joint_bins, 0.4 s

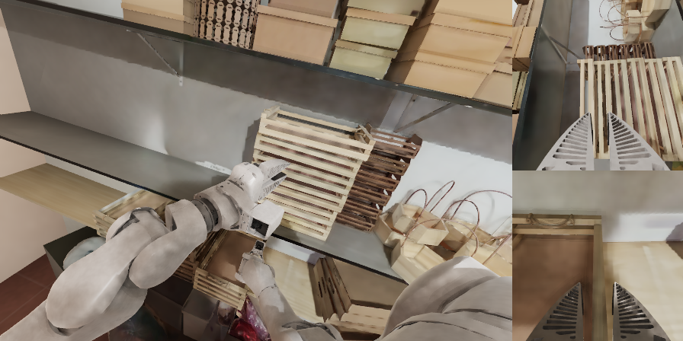R joints -42 1 13 -64 23 -21 -34, 572 -447 91, 48 -48 -74, -71 -71 0, 52. L joints 25 21 59 -134 61 12 -32, 414 -306 702, 43 -90 4, 4 -2 -100, 26. Base. Head -29 31. Camera 60 -2 925, 74 -48 -46, -44 -87 20

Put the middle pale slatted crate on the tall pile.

129 128 128 130 128 129 128 112 163 202 103 100 103 97 176 57 128 128 128 128 128
